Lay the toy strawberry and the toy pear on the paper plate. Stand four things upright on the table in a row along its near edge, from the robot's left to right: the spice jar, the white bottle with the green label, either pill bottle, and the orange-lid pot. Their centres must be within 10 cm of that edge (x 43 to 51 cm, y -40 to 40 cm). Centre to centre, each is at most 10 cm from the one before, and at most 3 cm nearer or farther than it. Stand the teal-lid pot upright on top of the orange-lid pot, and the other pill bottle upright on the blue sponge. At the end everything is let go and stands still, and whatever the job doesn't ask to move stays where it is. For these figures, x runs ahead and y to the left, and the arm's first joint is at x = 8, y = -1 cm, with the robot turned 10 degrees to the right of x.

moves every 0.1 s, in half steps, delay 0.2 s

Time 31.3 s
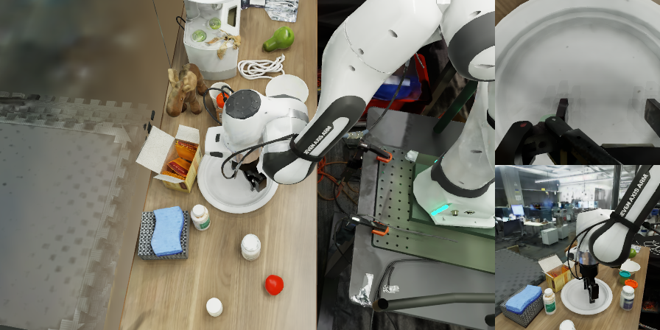C563 R496747359500600501564501423072e579599358

R514496474
R520496472
R528496470
R526494473
R526490478
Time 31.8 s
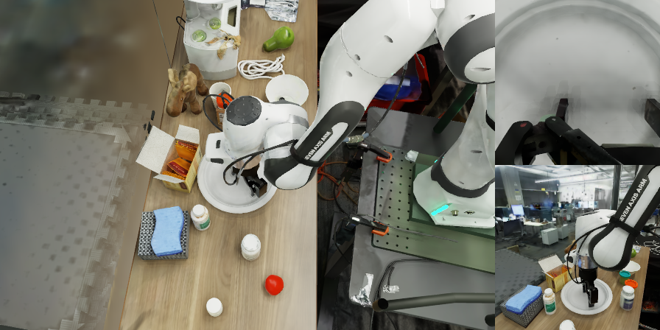C563 R497748356500600500566500424072e578600357

R522486485
R519486490
R518486492
R515486494
R515486494
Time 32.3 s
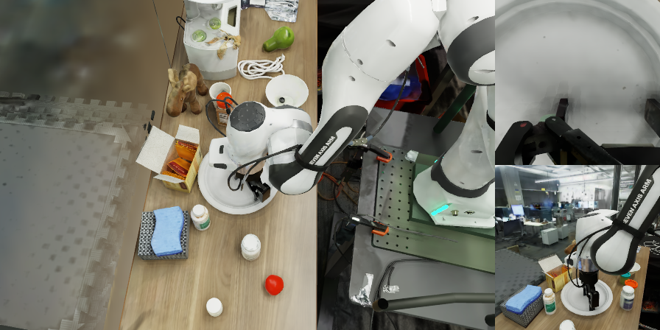C563 R498748354500600500566500425072e579599356

R513486493
R512488495
R508490498
R505494503
R502498505
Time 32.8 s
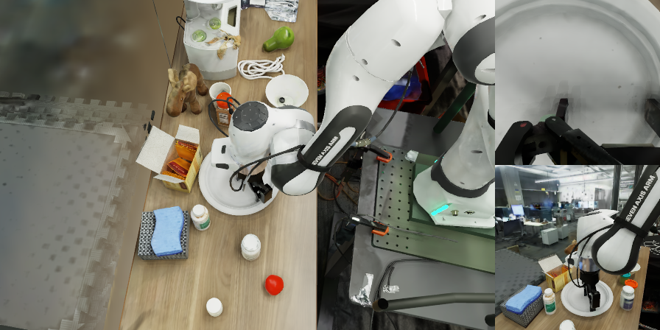C563 R500747352500600499565500424072e580598356

R500502504
R498504504
R497504501
R497504501
R496504498
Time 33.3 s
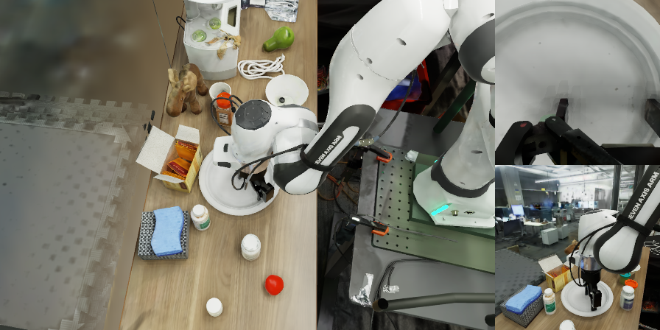C563 R500746353500600500564500423072e581598356

R496504500
R497504501
R497504501
R497504501
R497504501
R497504501
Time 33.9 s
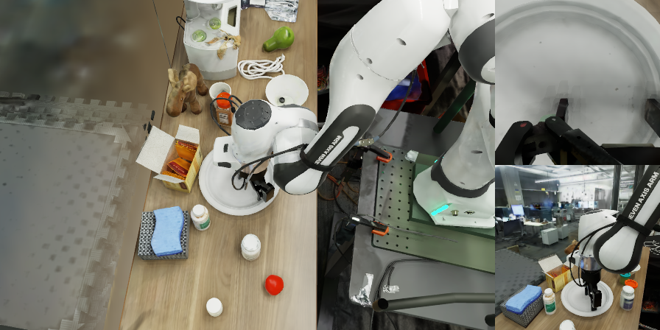C563 R501746353500600500565500424072e581598356

R496504500
R496502500
hold
R496500500
hold
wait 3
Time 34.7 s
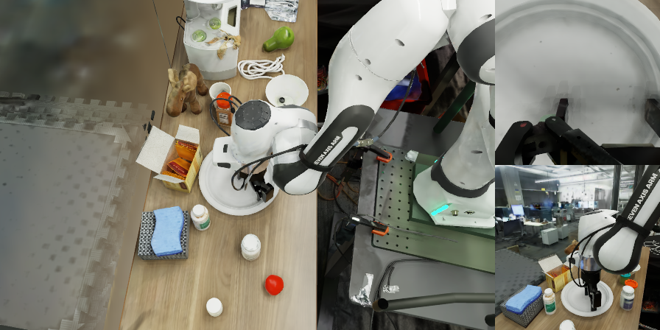C563 R500747353500600500565500424072e580598355

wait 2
R506500497
R509500491
R514500487
R518500484
R518498484
R519498485
R517474489
R515452492
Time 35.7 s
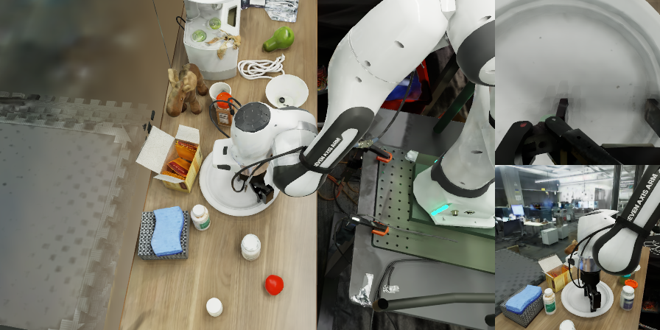C563 R500747352500600500566500425072e581598355

R527410517500496500500
R541372538500488500500
R563360580499476497500
R584362614499468497500
R602386640499460497500
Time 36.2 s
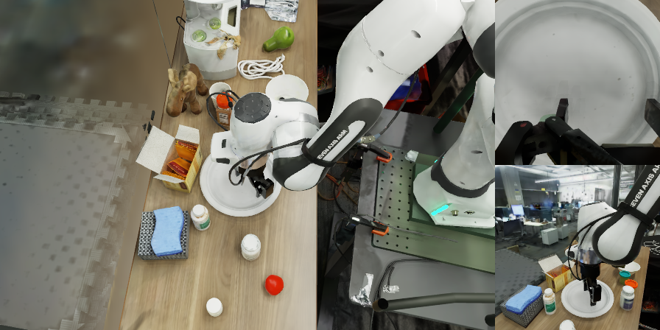C563 R500736356499600500569501428072e589594356

R609412651501456498500
R612444654501454498500
R611466652499452497500
R600502634499456497500
R591530618499460497500
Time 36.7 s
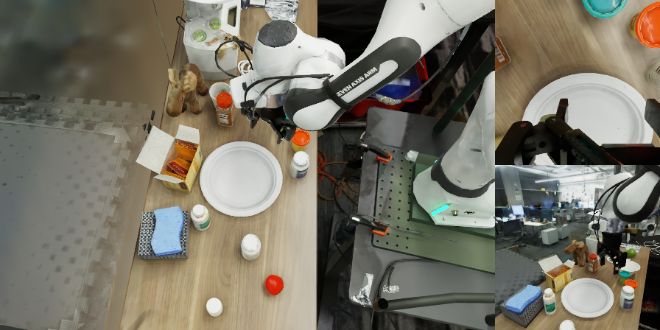C563 R514720386499600500586501449072e605587360

R566548572499472497500
R541556538500480500500
R519544511500490500500
R508530498
R506514497
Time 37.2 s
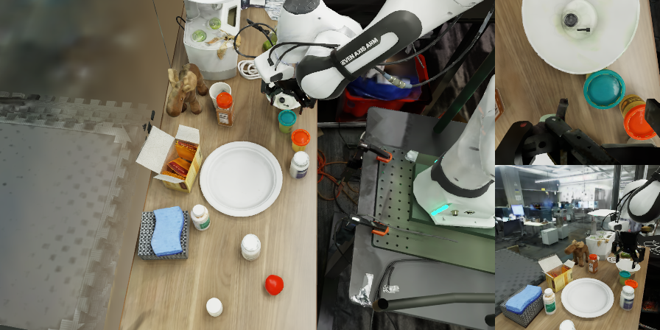C563 R525727402500600499594499465072e607587364

R504504497
R504498497
R504498497
R505498496
R505500496
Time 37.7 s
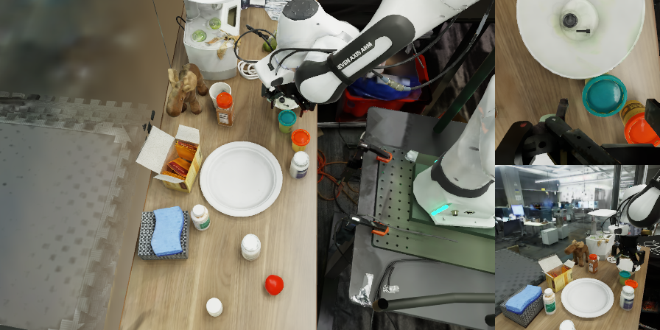C563 R525729402501600499594499466072e605587364

R505498496
R505498496
R504496497
R504496497
R501496498
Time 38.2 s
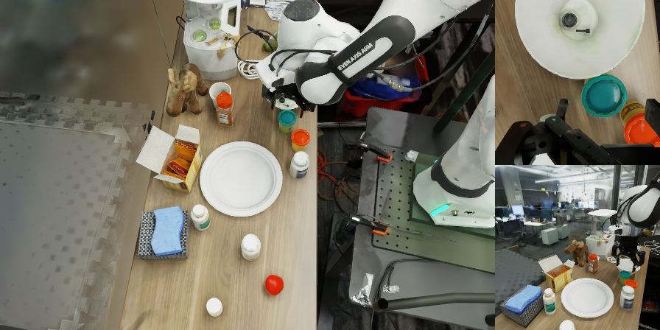C563 R525729402500600499594499466072e605587364

R500496500
hold
hold
hold
hold
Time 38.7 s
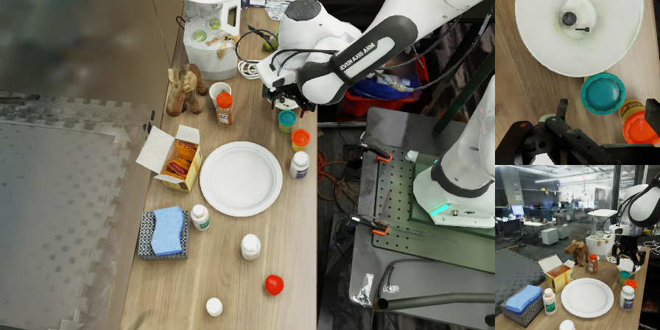C563 R525728401500600499594500466072e605587364

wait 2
R498518499
R495534497
R495550497
R494562499
R494560503
R493550505
R493534505
R492522507
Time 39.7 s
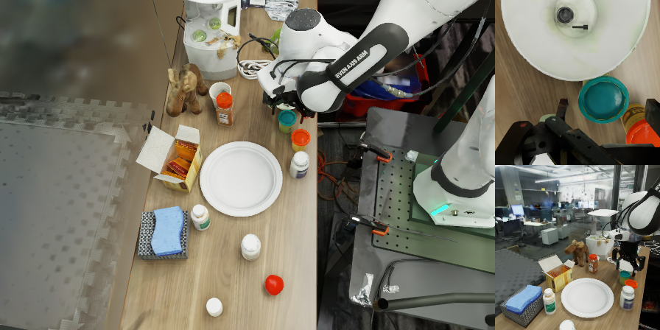C563 R526736400500600499594500466072e602588365

R490512506
R490510506
R490508506
R490508506
R491508504
R491508504
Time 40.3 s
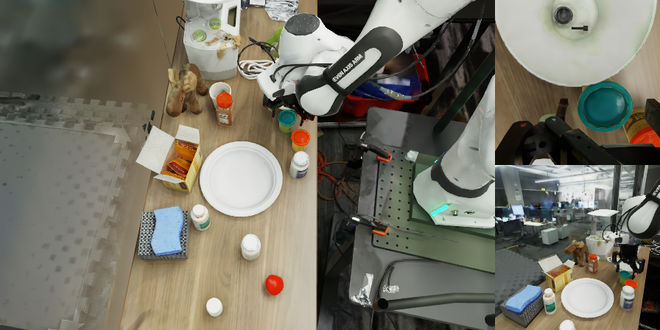C563 R526737401500600499594500466072e599589366

R494506503
R495504502
R497500501
hold
hold
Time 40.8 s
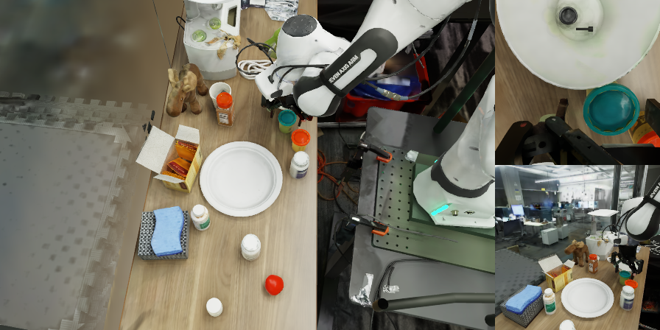C563 R525739401500600499594500466072e598590367

hold
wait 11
R503498499500500500460
R503500499500500500460
R503500499500500500460
R503502499500500500460
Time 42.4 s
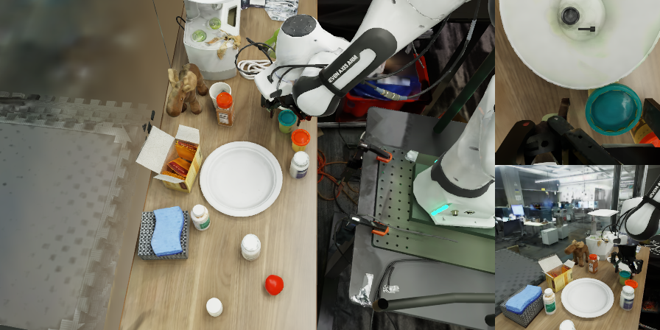C563 R524738401500600499594500466059e598590367

R503480499500500500460
R503456499500500500460
R506414494500504500460
R510378490500508500490
R522374471501526498490
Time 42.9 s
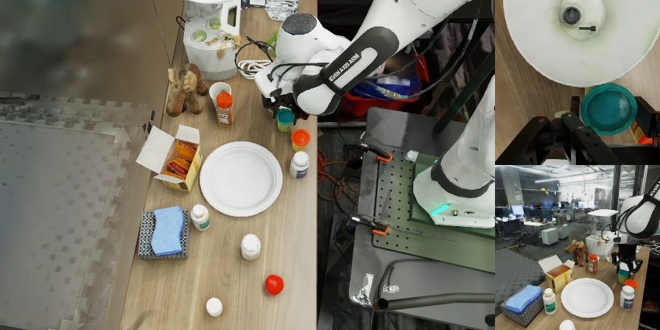C563 R524735401500600499594500466051e602589365

R535384453501546498490
R546418441504556497490
R551446435504558497490
R551474439505556496490
R548488446505554496490
